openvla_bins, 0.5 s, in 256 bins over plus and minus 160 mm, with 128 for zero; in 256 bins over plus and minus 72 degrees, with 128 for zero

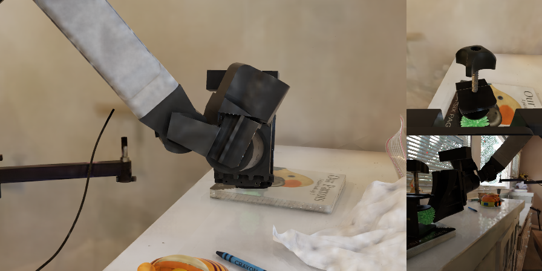R 69 62 758, 22 2 97, 97 4 -22, 28. Camera 253, 0 -98 -21

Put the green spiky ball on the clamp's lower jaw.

130 126 136 128 128 128 99
